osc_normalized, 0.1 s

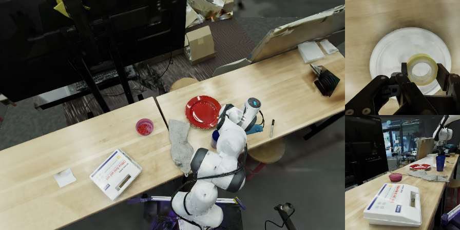R 487 -291 80, 1 1 -100, -21 98 1, 45. Camera -83 109 1422, 45 1 -90, 0 -100 -1

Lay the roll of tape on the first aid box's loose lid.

[0.001, 0.002, -0.003, 0.000, 0.000, 0.000, 0.90]
